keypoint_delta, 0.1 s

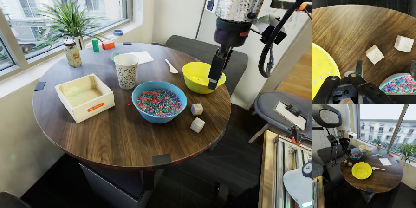R 197 253 387, 5 100 -5, -50 -2 -87, 66. Camera 396, 6 68 73, 100 -9 0

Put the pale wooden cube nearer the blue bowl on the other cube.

R482536450498499498484501517
